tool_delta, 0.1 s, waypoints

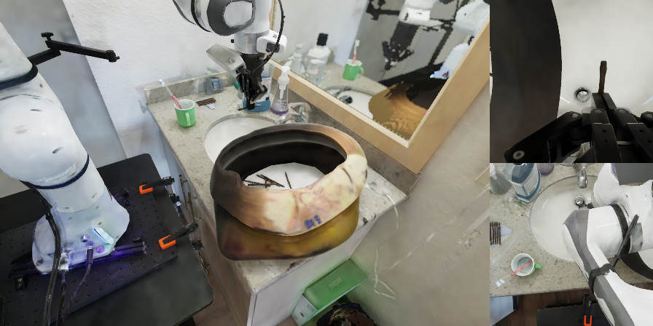R 29 384 660, 4 100 4, -54 -1 84, 5. Camera 565, 2 69 72, 100 -3 0

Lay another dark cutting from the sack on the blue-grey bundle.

R497558522502497500496
